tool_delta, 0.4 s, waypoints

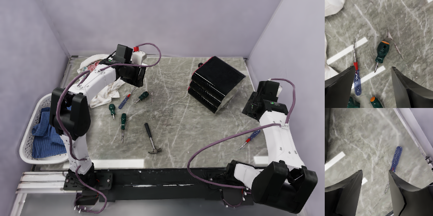R 422 703 385, 43 76 48, 82 -10 -56, 47. L -114 723 575, 35 78 52, 87 -7 -49, 62. Camera 860, 2 86 50, 100 -2 0

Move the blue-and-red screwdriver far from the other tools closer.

R444564572491484531500 L475525566491465530499
